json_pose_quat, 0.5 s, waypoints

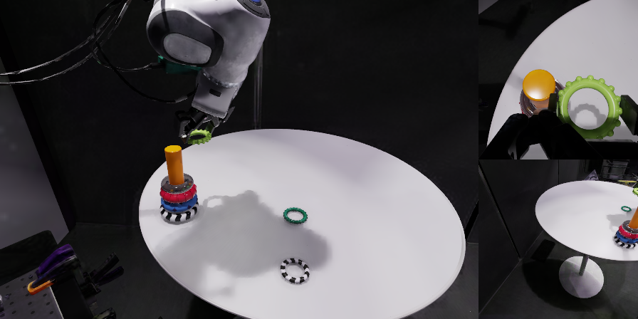R 527 41 222, 5 58 -82, 100 -7 1, 66. Camera 178 -483 491, 60 64 -48, 73 -69 -1
{"arm": {"position": [0.527, 0.041, 0.222], "rotation": [0.203, -0.695, -0.652, -0.224], "gripper": 0.066}}

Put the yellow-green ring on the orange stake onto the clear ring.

{"arm": {"position": [0.487, 0.066, 0.226], "rotation": [0.205, -0.702, -0.646, -0.220], "gripper": 0.047}}
